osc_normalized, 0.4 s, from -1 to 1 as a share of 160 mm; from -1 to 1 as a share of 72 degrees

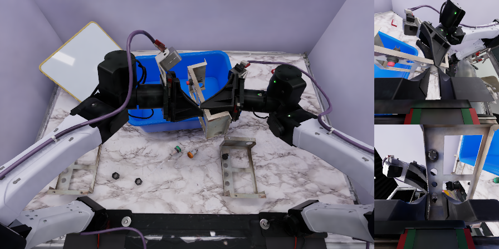R 260 -18 271, 14 99 -5, 2 -6 -100, 37. L 252 9 282, 17 -97 -16, -83 -23 50, 22. Camera -24 32 715, 47 0 -89, 1 -100 1

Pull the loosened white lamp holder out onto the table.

[-0.007, 0.006, 0.002, 0.000, 0.000, 0.000, 1.00, -0.061, 0.055, -0.021, 0.004, 0.015, 0.024, 1.00]
